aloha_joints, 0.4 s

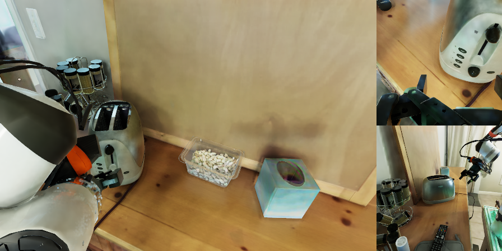R joints -33 -20 -33 -153 40 110 44, 289 -206 134, 56 56 -61, 75 -65 9, 88. Camera 93 -550 549, 73 34 -59, 46 -89 5
[-0.580, -0.350, -0.571, -2.675, 0.707, 1.918, 0.760, 0.99]

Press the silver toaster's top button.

[-0.600, -0.358, -0.577, -2.744, 0.794, 1.996, 0.827, 0.99]
